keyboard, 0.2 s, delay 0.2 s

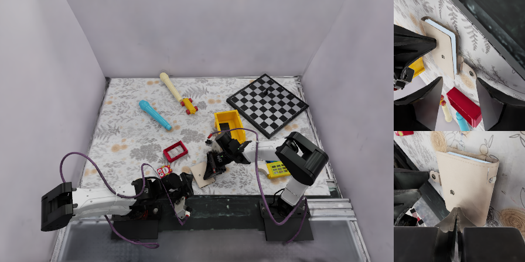R 33 924 337, -72 69 -12, 65 72 24, 0. L -46 913 311, 64 71 28, -65 70 -29, 51. Camera 953, 0 85 53, 100 1 0

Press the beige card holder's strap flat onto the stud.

L> f1
